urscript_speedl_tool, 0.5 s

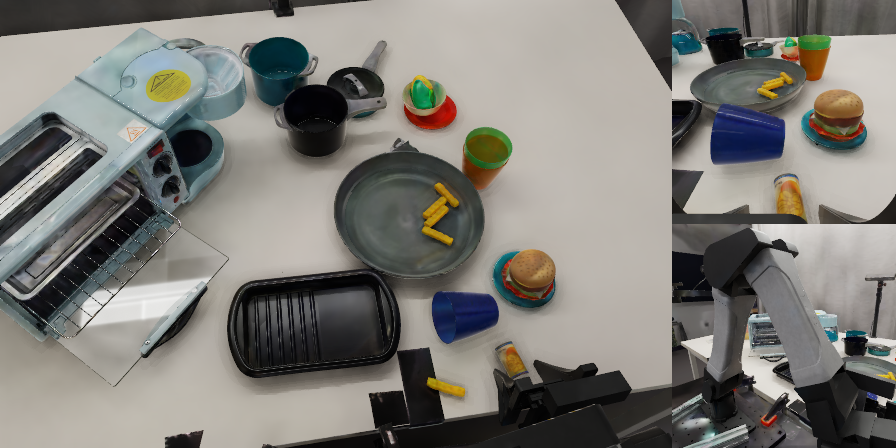R 267 796 236, -22 26 94, 98 4 22, 59. Camera 830, 1 86 52, 100 -1 0

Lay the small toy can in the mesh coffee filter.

speedl(in_tool([-0.021, -0.001, 0.007, 0.00, -0.01, 0.00]), a=5)
rq_move(47)
